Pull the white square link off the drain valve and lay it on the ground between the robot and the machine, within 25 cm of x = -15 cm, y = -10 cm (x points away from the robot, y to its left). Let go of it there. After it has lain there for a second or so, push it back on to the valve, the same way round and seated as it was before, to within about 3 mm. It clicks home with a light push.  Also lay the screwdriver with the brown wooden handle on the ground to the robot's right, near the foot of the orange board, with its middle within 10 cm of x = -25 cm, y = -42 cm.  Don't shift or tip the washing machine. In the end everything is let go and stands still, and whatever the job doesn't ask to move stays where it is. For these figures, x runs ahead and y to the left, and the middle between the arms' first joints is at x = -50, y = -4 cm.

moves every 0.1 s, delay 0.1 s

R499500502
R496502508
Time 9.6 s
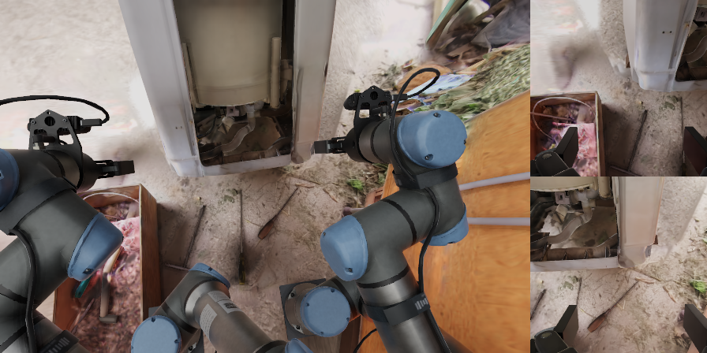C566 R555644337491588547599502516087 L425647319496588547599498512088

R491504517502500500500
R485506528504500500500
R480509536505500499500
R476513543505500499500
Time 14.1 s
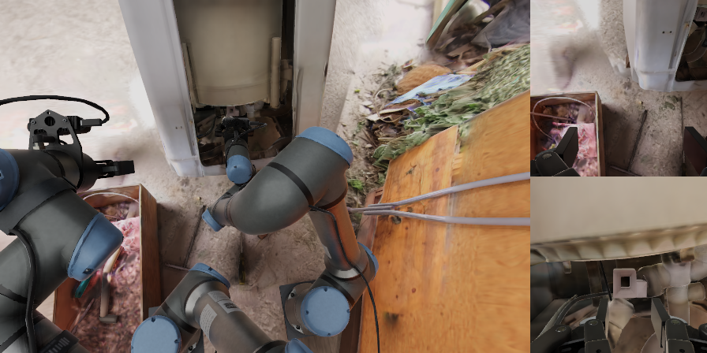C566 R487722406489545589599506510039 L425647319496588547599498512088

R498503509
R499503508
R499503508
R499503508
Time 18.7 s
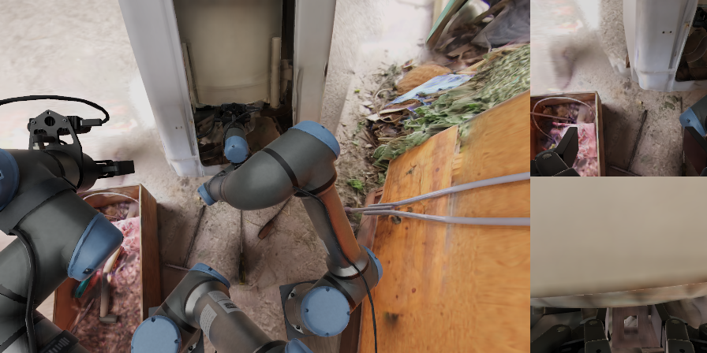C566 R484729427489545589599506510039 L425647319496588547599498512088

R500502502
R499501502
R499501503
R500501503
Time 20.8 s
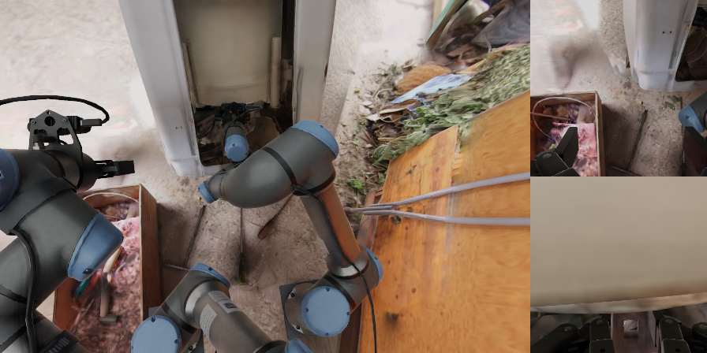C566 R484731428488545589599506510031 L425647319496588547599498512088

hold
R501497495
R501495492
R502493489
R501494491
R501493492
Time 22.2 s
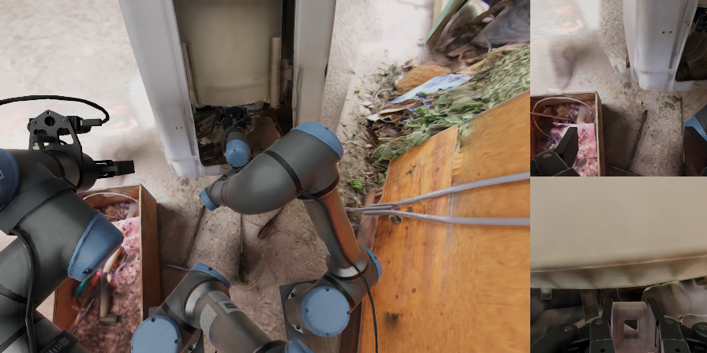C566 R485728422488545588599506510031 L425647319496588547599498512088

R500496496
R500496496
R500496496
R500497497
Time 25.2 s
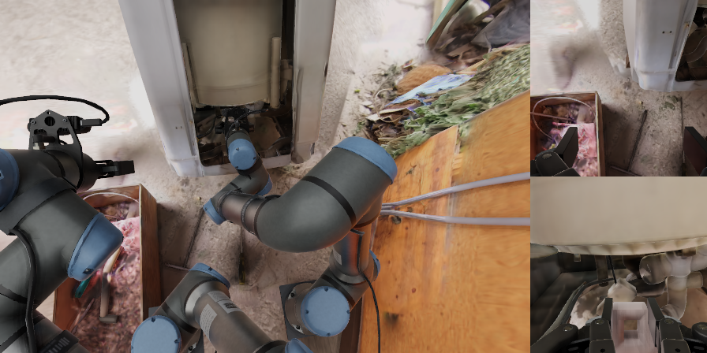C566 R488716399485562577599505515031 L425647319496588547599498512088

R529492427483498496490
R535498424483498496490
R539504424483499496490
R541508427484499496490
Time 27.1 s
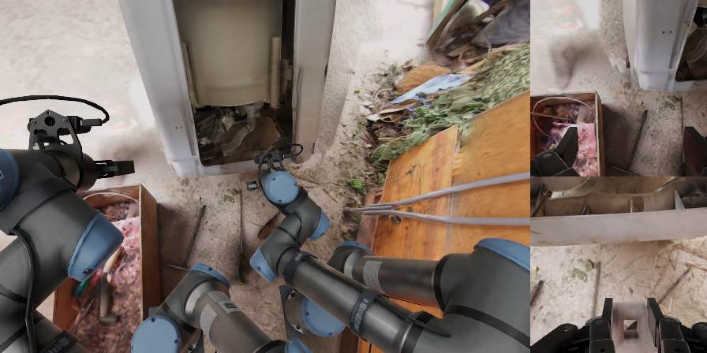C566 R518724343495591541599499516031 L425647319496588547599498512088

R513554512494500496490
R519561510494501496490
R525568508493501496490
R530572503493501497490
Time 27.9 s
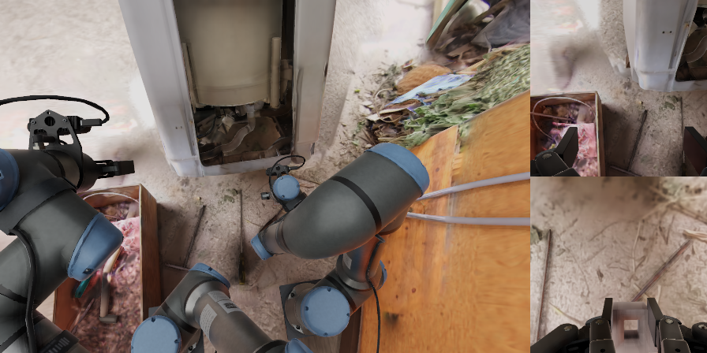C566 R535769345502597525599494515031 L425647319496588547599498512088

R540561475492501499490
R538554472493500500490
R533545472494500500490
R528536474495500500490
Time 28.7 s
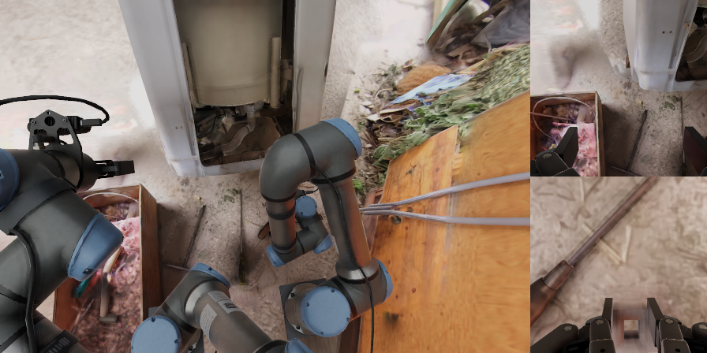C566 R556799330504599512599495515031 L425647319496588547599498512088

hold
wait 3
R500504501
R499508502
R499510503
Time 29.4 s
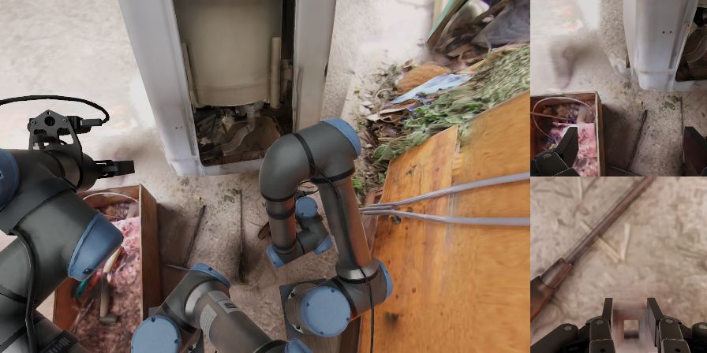C566 R556800330504599512599495515031 L425647319496588547599498512088

R499509503
R500508503
R500508502
R500507502
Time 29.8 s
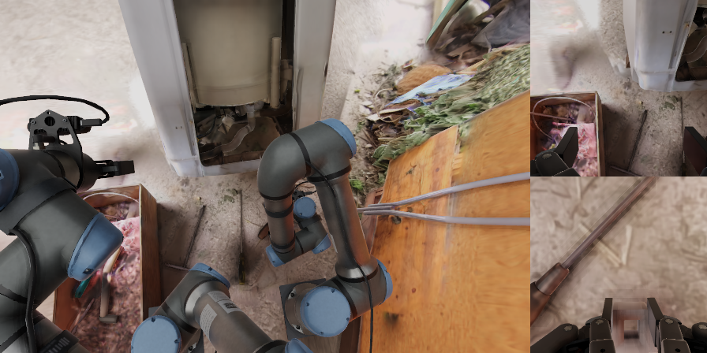C566 R556803331504599512599495515031 L425647319496588547599498512088

R499506502
R499506502
R499506502
R500505501
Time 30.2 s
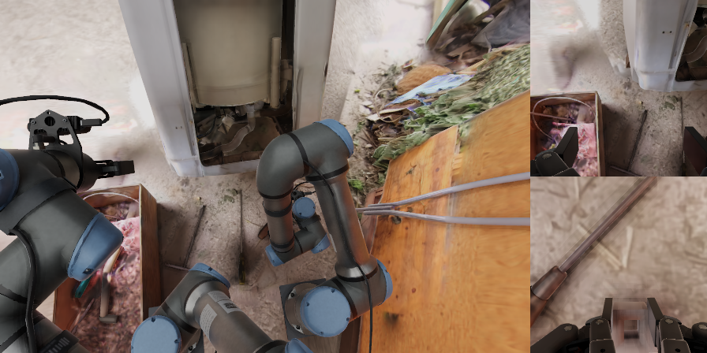C566 R556805331504599512599495515031 L425647319496588547599498512088

R500504501
R500503501
R499504501
R499503501
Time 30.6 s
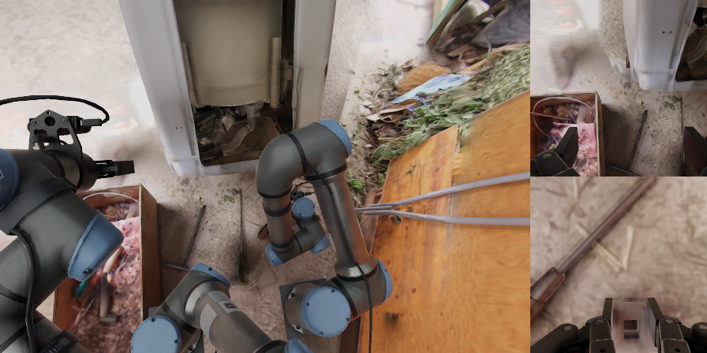C566 R556806331504599512599495515031 L425647319496588547599498512088

R500504500
R500503501
R500504501
R500503501
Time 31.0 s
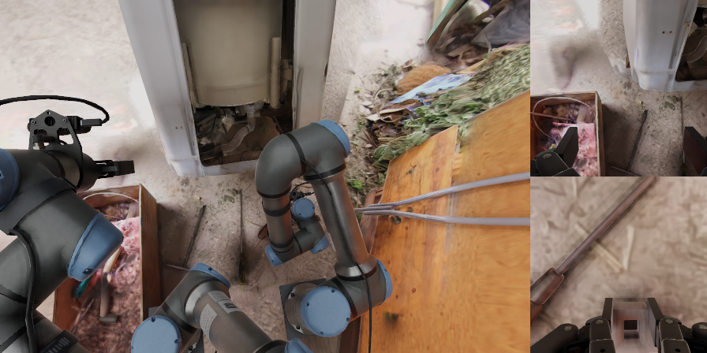C566 R556808331504599512599495515031 L425647319496588547599498512088

R499503501
R499503501
R499504501
R500504500
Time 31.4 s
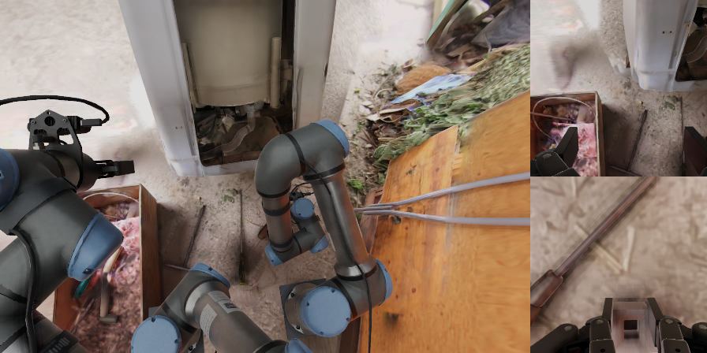C566 R556809332504599512599495515031 L425647319496588547599498512088

R500503500
R500502501
hold
hold
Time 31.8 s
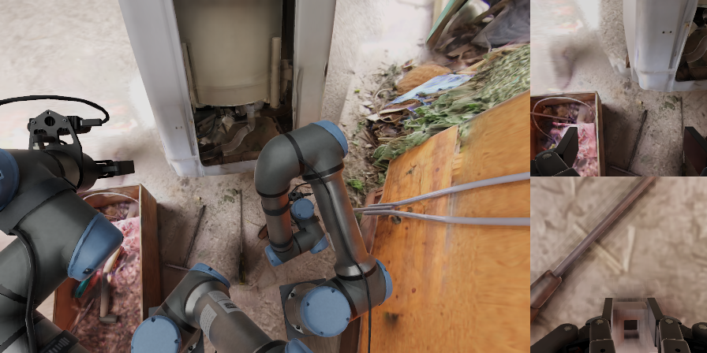C566 R556809332504599512599495515031 L425647319496588547599498512088

hold
hold
R500501500500500500514
R500500500500500500513
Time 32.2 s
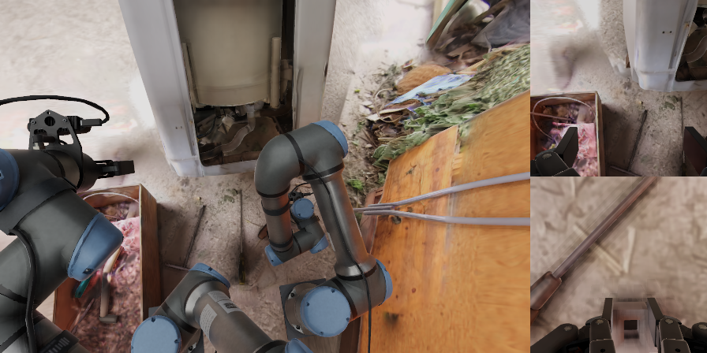C566 R556809332504599512599495515031 L425647319496588547599498512088

R500500500500500500513
R499500500500500500505
hold
hold
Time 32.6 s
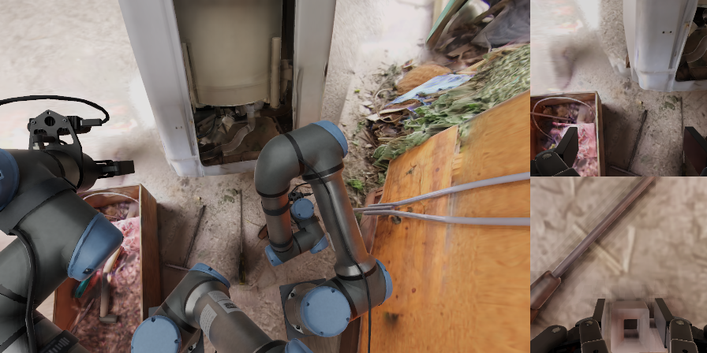C566 R556810332504599512599495515044 L425647319496588547599498512088

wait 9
R500494500
R500488500
R500486500
R501486499500500500522
R501485499500500500522
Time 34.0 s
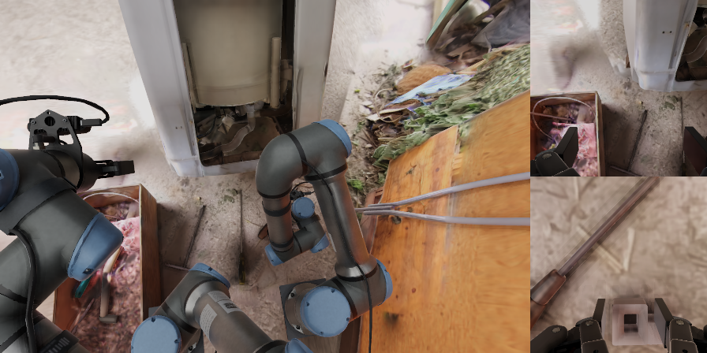C566 R556806332504599512599495515044 L425647319496588547599498512088

R501486499500500500520
R501486498500500500508
R501486496
R501486496
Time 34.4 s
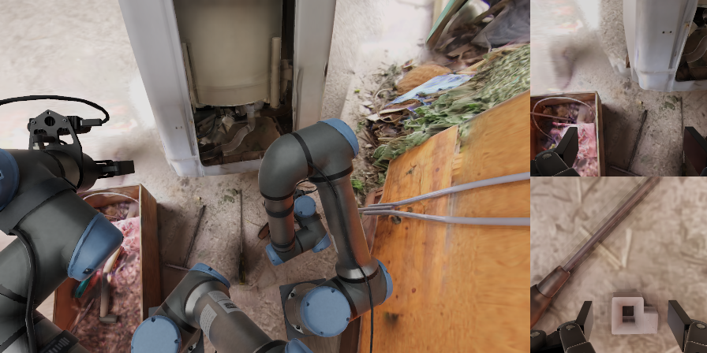C566 R556801331504599512599495515065 L425647319496588547599498512088

R500486497
R501486497
R501486497
R501492498
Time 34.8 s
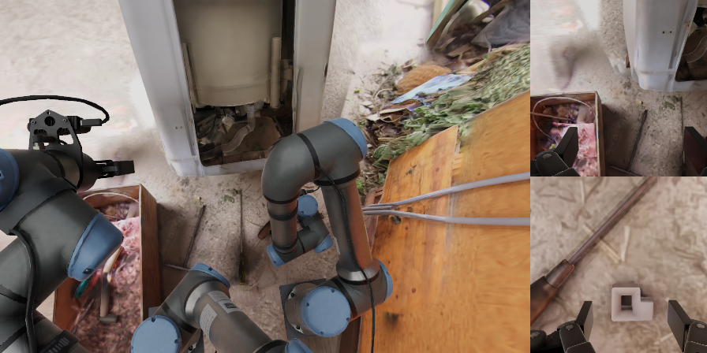C566 R556796330504599512599495515065 L425647319496588547599498512088

R500497499
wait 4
R499500500
R495501499499504501500
R488502498498509503500
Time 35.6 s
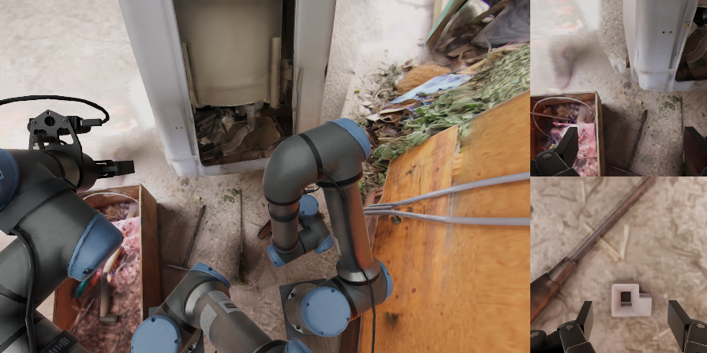C566 R556795330504599512599495514065 L425647319496588547599498512088

R481503497496514505500
R475503496494518506500
R472502495493521506500
R469502494492523505500
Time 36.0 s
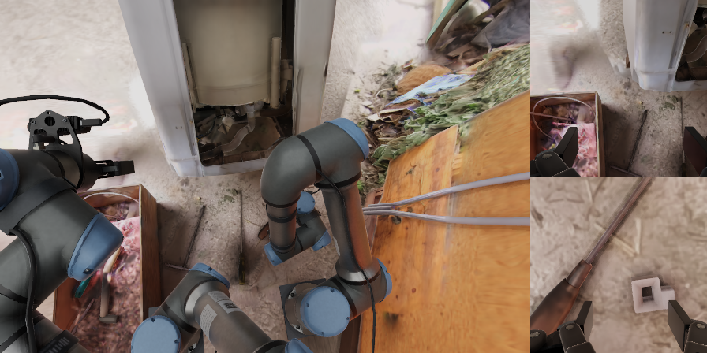C566 R549796328500600506600500497065 L425647319496588547599498512088

R467501493492524505500
R467500493491524504500
R468498492491524503500
R470498492491523502500
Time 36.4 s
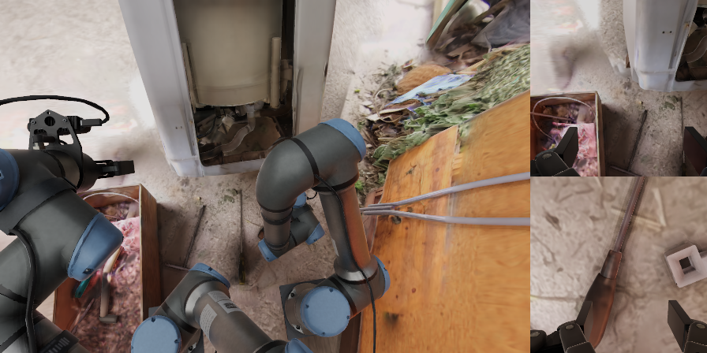C566 R538796326495600496594504467065 L425647319496588547599498512088

R473497492491521502500
R477497493492518501500
R482497495494513501500
R488498497497508500500
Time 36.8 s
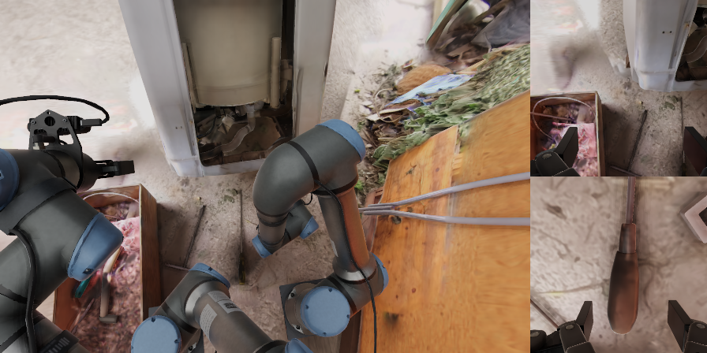C566 R529795323491599487583501444065 L425647319496588547599498512088

R495499499499503500500
hold
hold
hold
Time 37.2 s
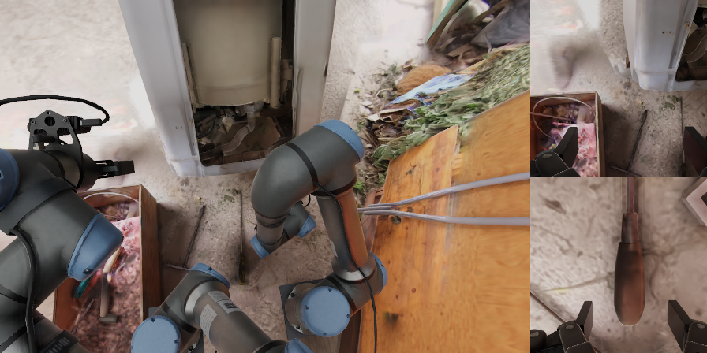C566 R527795322490599486580499440065 L425647319496588547599498512088

hold
R500506499500500501484
R500511498500500501484
R500514497500500500486
R501513498
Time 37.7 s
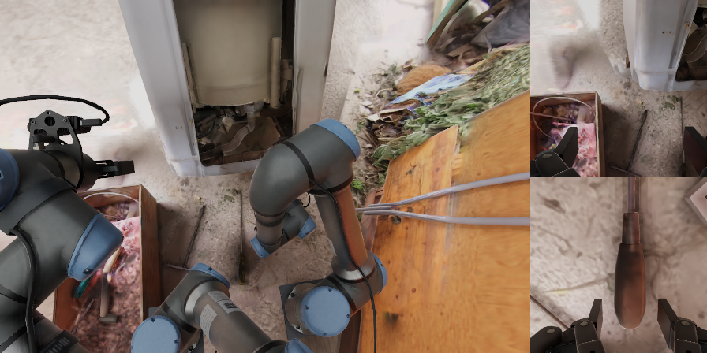C566 R527797322490599486580500441049 L425647319496588547599498512088

R500512498
R500512498
R500511498
R500510498
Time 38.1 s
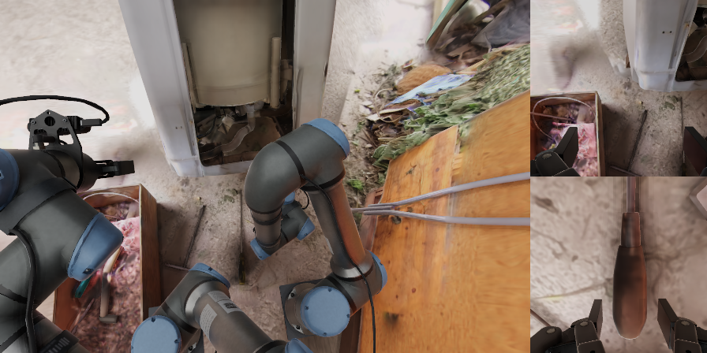C566 R527801321490599486580500441050 L425647319496588547599498512088

R500509498
R500508498
R500507498
R500507499
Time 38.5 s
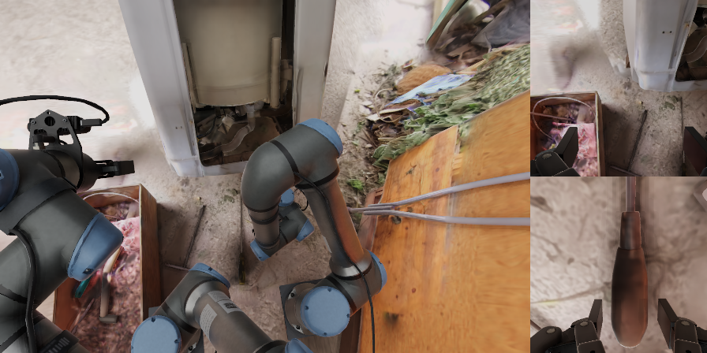C566 R527804321490599486580500441050 L425647319496588547599498512088

R499506499
R500505499
R500504498
R500505499
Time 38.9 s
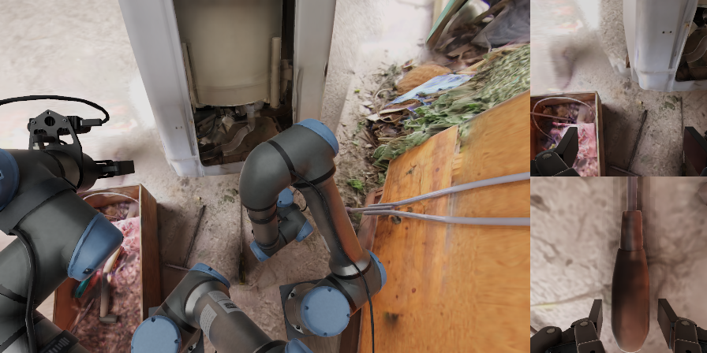C566 R526806321490599486580500441050 L425647319496588547599498512088

R500505499
R500504499
R500504499
R500504499
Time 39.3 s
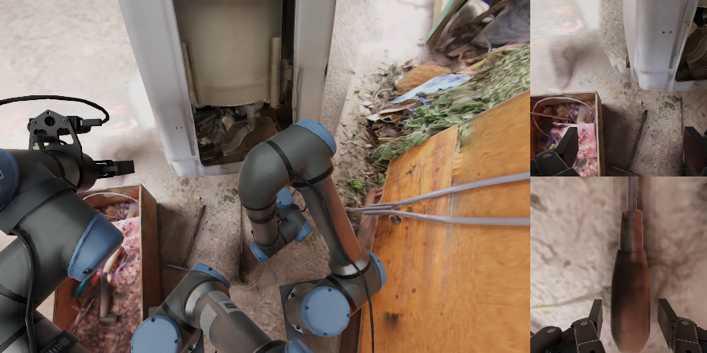C566 R526807320490599486580500441050 L425647319496588547599498512088

R500504499
R500503498
R500504499
R500504499
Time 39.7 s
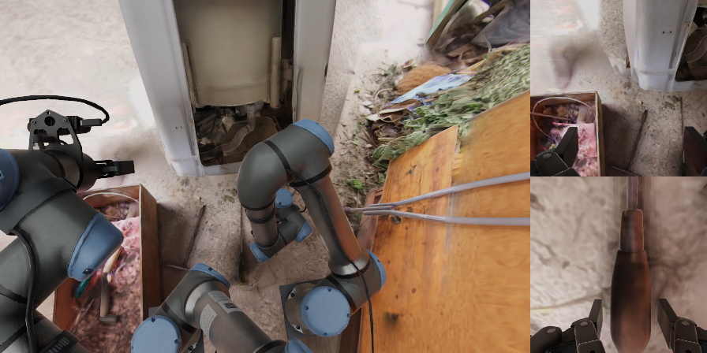C566 R526808320490599486580500441050 L425647319496588547599498512088

R500504499
R500503499
R500503499
R500503499
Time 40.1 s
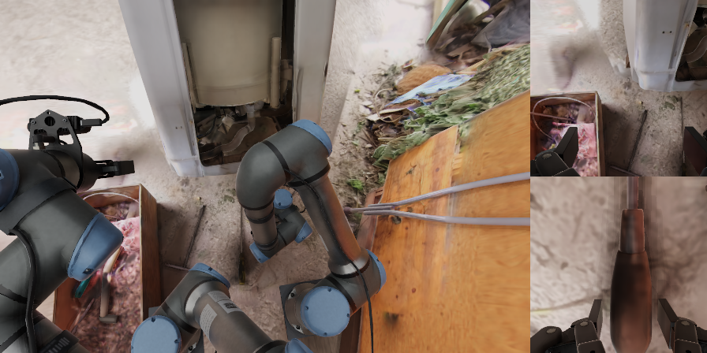C566 R526809320490599486580500441050 L425647319496588547599498512088

R500503499
R500502499
hold
hold
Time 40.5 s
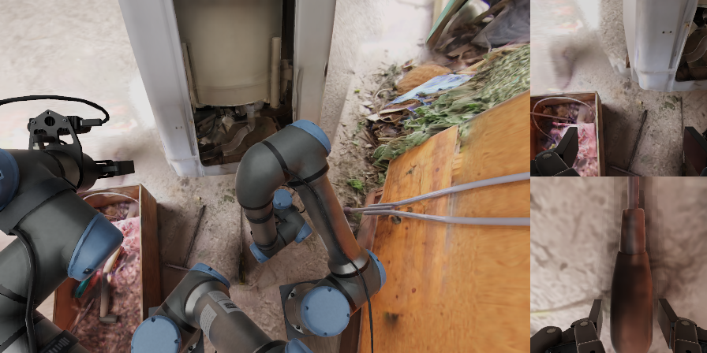C566 R526810320490599486580500441050 L425647319496588547599498512088

hold
R500501499499500500462
R500500500499500500462
R500500500499500500464
R500500501500500500475
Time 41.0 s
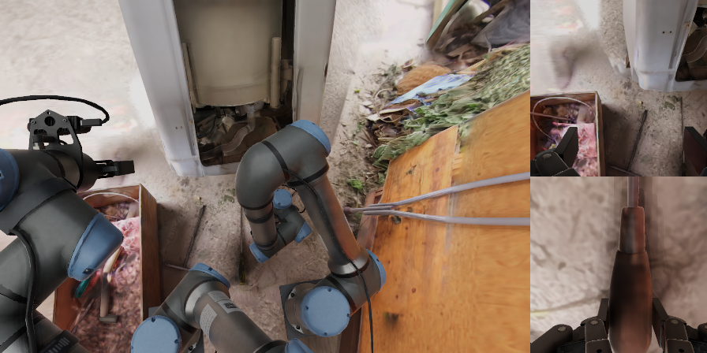C566 R526810320490598485580499441037 L425647319496588547599498512088

R500500501501500500475
R500500501501500500475
hold
hold
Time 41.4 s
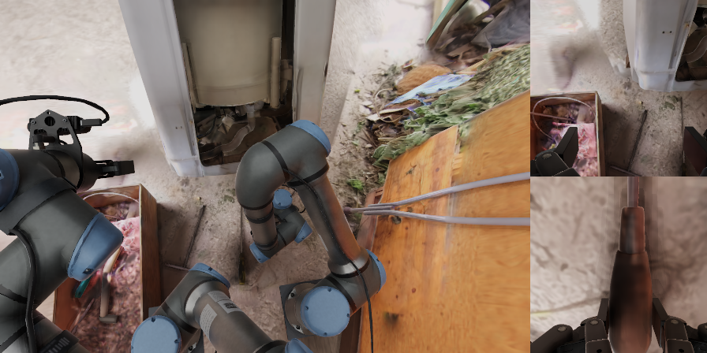C566 R526810320490599486580500441037 L425647319496588547599498512088

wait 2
R500494499
R500488500
R500486500
R499485501
R500485500
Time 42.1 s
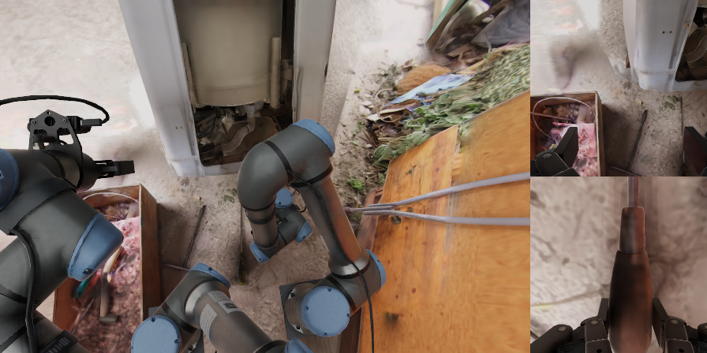C566 R526807320490599486580499441037 L425647319496588547599498512088

R500485501
R500486501
R499485501
R500486501
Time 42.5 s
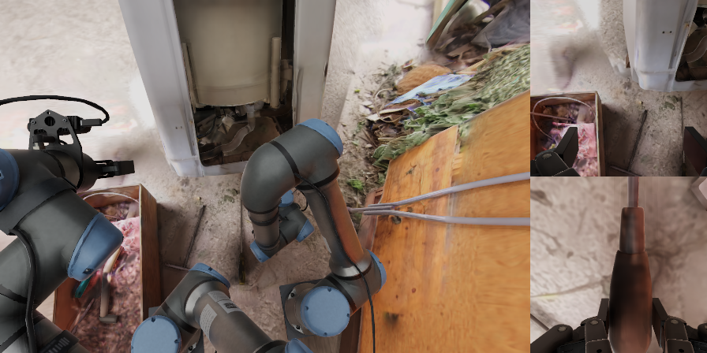C566 R526802320490599486581499441037 L425647319496588547599498512088

R500486501
R500485501
R500486501
R500492501
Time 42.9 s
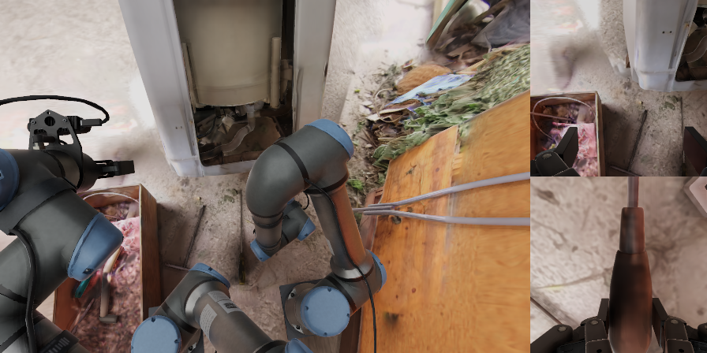C566 R526797320490599486581499441037 L425647319496588547599498512088

R500497500
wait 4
R503500500
R512501499500498500490
R526503497501495500490
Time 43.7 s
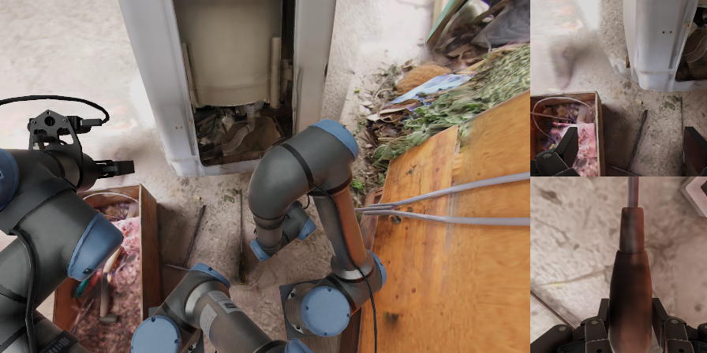C566 R527795320490599486581500441037 L425647319496588547599498512088

R540505494501491500490
R551506490501489499490
R558505486501487499490
R562504480501486499490
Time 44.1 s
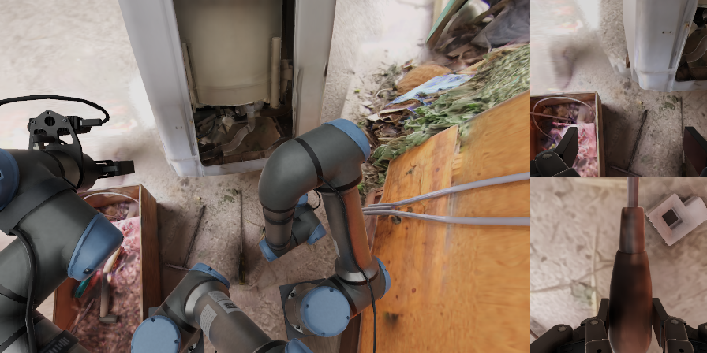C566 R541797317492599486587500450037 L425647319496588547599498512088

R563503475501485500490
R562503470500485500490
R559501466499485499490
R554500464499485499490
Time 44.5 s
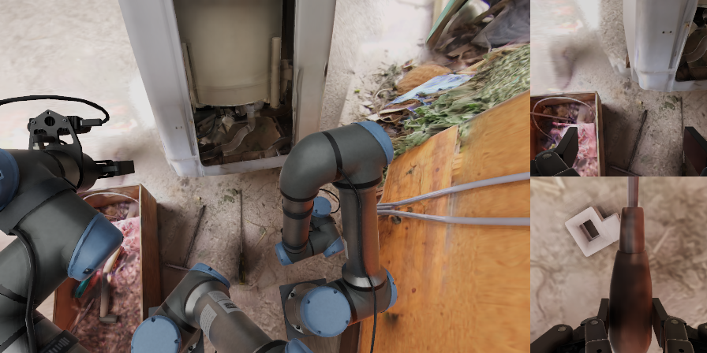C566 R563798308495599486594500467037 L425647319496588547599498512088

R547498464499486500490
R540498465499488501490
R531498469498490501490
R522498476498492500490
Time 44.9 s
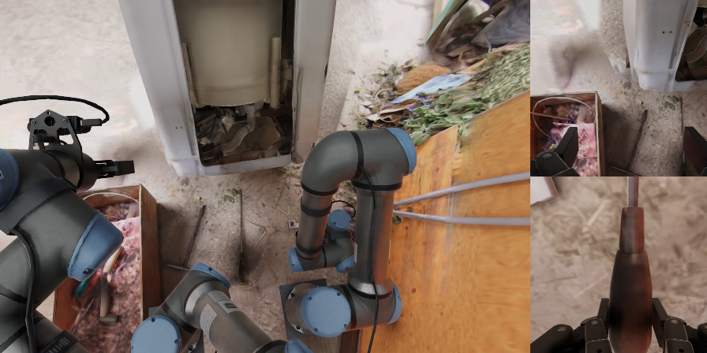C566 R579797295497599484599500483037 L425647319496588547599498512088

R514499485499495500490
R507499493
R502500497
hold
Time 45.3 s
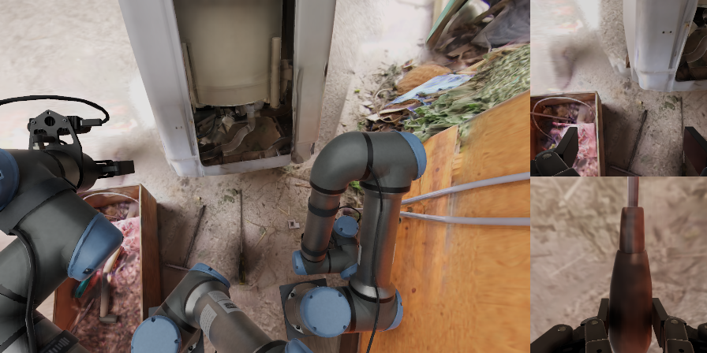C566 R584796290498598483599500489037 L425647319496588547599498512088

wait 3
R500506500
R500511500
R500513501
R500511501
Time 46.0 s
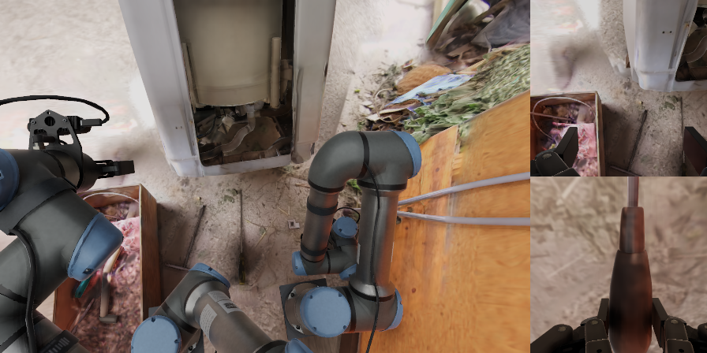C566 R584799290498598483599500489037 L425647319496588547599498512088

R500510501
R500510501
R500509501
R500508501
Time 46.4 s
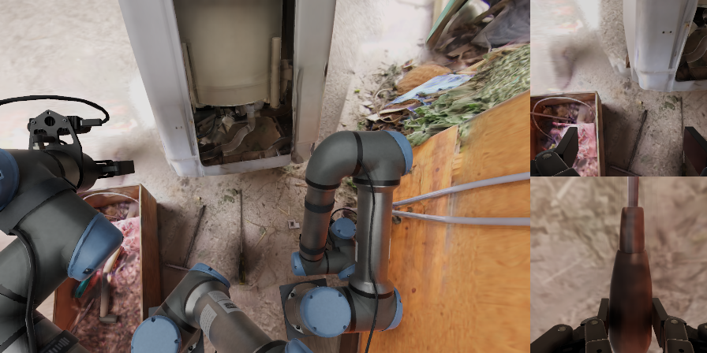C566 R584802290498598483599500489037 L425647319496588547599498512088

R500507501
R500507501
R500506501
R500506501
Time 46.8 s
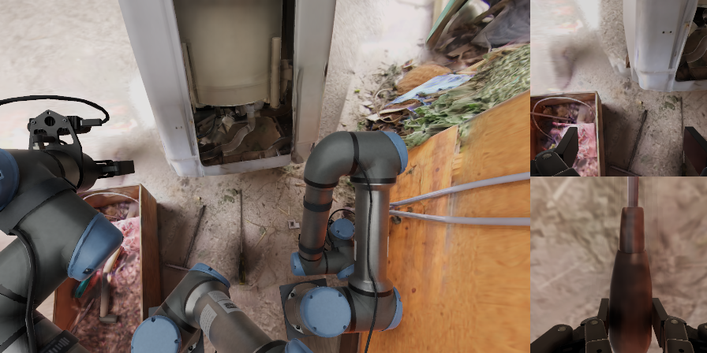C566 R584805290498598483599500489037 L425647319496588547599498512088

R500505501
R500504501
R500503501
R500503501
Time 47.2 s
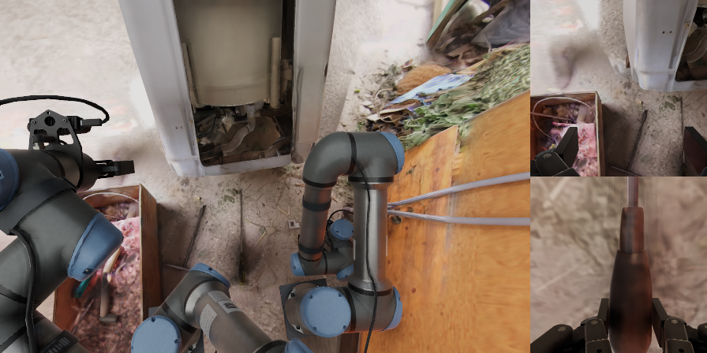C566 R584806290498598483599500489037 L425647319496588547599498512088

R500504501
R500504501
R500504501
R500503501
